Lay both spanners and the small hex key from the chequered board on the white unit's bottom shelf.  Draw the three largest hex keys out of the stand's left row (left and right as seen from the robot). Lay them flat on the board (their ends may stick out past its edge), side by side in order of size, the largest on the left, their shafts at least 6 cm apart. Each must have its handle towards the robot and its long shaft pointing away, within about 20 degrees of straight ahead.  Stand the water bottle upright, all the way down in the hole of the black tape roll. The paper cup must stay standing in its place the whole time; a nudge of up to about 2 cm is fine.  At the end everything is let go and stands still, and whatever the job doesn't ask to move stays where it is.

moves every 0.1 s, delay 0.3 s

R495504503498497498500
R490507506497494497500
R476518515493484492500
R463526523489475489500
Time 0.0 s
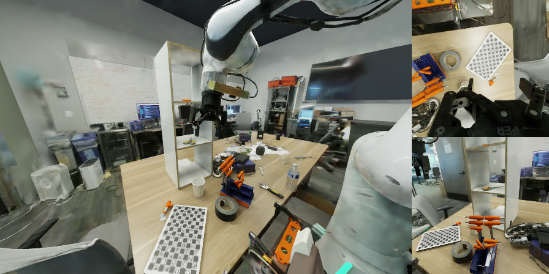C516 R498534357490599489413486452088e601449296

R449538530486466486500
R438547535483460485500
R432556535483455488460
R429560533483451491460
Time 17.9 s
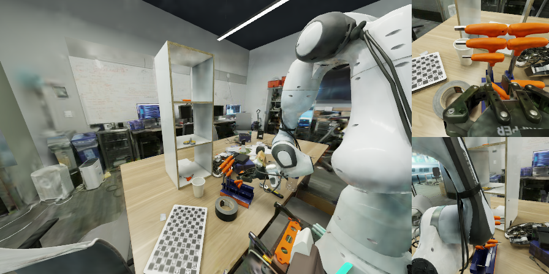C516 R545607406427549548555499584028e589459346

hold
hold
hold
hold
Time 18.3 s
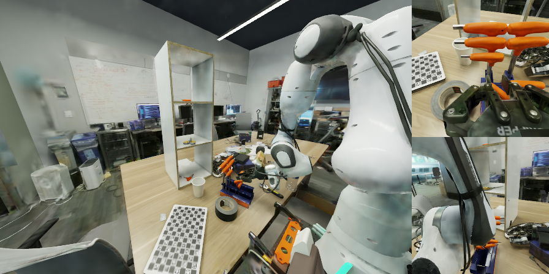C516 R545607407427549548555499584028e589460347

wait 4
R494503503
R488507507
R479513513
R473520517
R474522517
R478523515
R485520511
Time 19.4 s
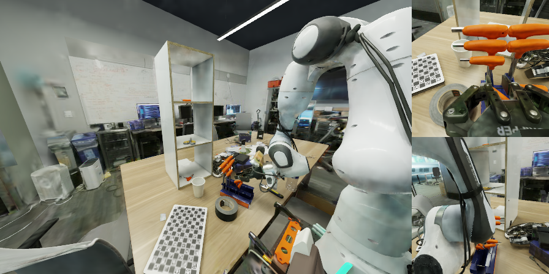C516 R542608409428548549556499583028e587461349

R491516509
R496512506
R499508504
R500506502
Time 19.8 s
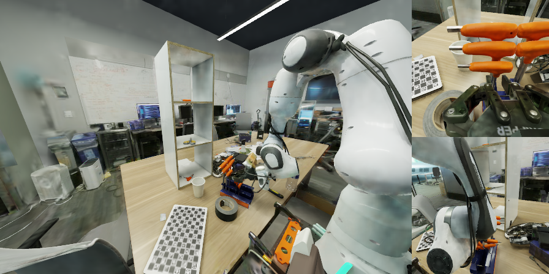C516 R535612412427548549555499583028e584465354

R500504501
R500504501
R500504501
R500504501
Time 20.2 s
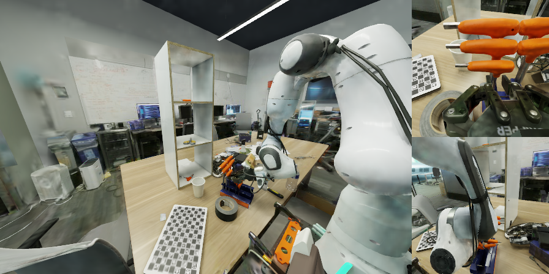C516 R534614413427548549555499583028e583467355

R500503500
R500502500499499499472
R501501500499500499472
R501500500500500500475
R501499500500500500484
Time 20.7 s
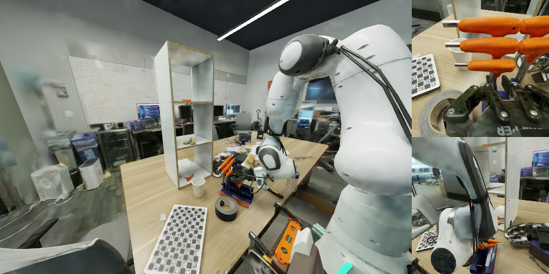C516 R534614414427549548555499584027e583467356

R501499500500500501493
R501499500500500501494
R501499500500500501494
hold
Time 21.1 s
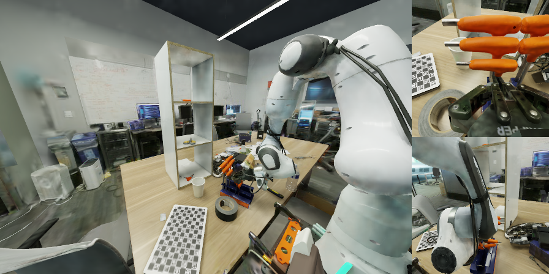C516 R534615414428550548555499584007e583467356

R502493499
R503487498501500503494
R503474497502500504494
R503461496502499504494
R503447496502500504494
R503437495501500504494
R503433494
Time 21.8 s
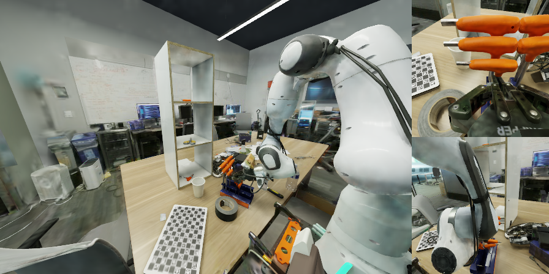C516 R535614414428549548555499584007e583466355

R503432493
R503442492
R504452492
R503467491
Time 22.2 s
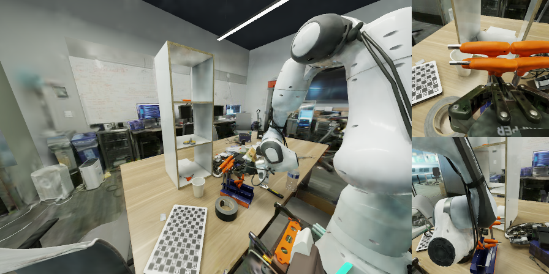C516 R535602414426547548554499584007e586460346

R503478491
R501487490
R500491490
R500492491
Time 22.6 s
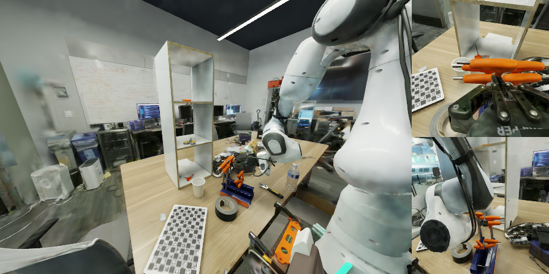C516 R535591415427546549555498584007e589454335

R500491492
R500491494
R500492496
R500494498
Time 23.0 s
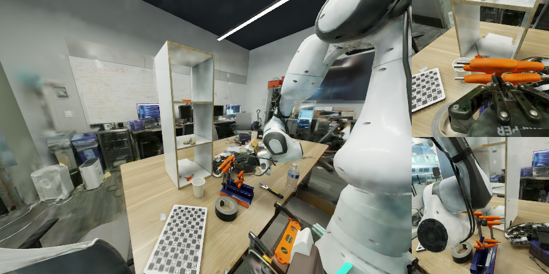C516 R536590414426547549555499584007e590453333

R500498499
hold
R499502500
R499503501
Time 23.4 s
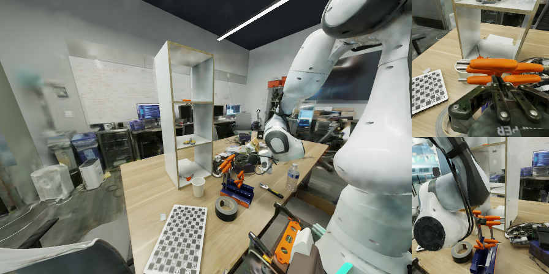C516 R536588413426546549555500584007e590452330

R499502501
R499502501
R499502501
R499502501
R500502501
R500502502
R500502502
R500502502
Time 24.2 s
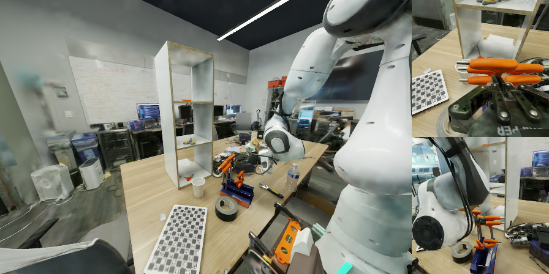C516 R536588412426546549555500584007e590452330

R500502502
R500502502
R499496499500499500494
R499489497501498500494
R496491484501490501494
R493492472502483503494
R489496459504476504494
R485501450506471505494
R480506445508467503494
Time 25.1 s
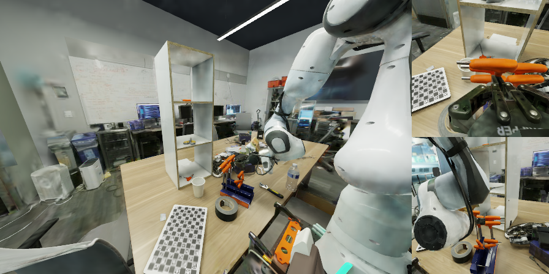C516 R535588410423547544549499587007e591452330

R477510445511463502494
R470512448515460500494
R465513452519458498494
R458513459522458496494
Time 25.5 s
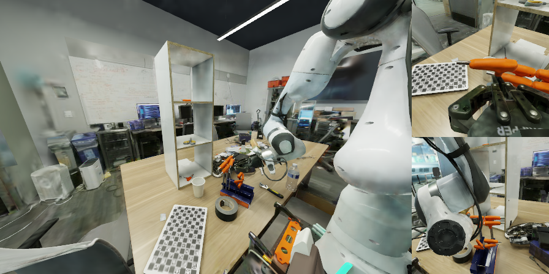C516 R530589396413546520520496598007e591453331

R453512464523458495494
R452512470525459493494
R453512476527461492494
R451512480530461491494
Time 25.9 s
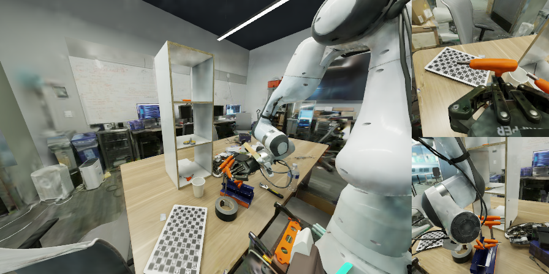C516 R521593381413549491478480595007e588454335

R450512482532460490494
R449513484534459489494
R449515486535459489494
R453518489534461490494
